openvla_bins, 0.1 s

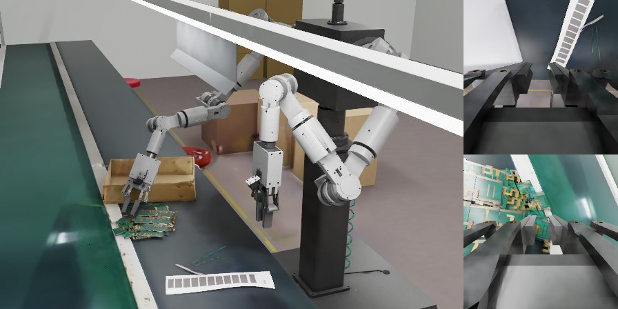R -369 199 1969, -33 91 -25, -93 -35 -6, 20. L 85 171 1453, -3 94 35, -37 -34 87, 26. Camera 917, 0 -94 -34

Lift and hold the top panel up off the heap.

128 128 128 128 128 128 70 124 130 130 126 129 129 96
